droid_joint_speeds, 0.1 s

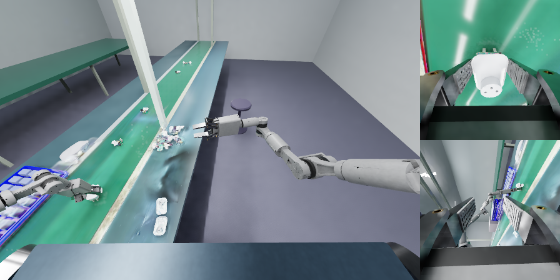R joints -47 99 104 -43 91 93 -14, 541 64 390, -21 98 -3, 10 -1 -100, 48. L joints 87 57 -66 -86 -36 60 129, 406 659 43, 21 12 -97, -32 94 5, 56. Torso joints 206. Base. Camera 56 0 815, 71 0 -70, 0 -100 -1

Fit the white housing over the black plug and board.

[0.00, 0.00, 0.00, 0.00, 0.00, 0.00, 0.00, 0.38, -0.02, 0.01, 0.03, 0.06, 0.00, -0.05, 0.09, 0.34, 0.000, 0.000, 0.000, 0.00]
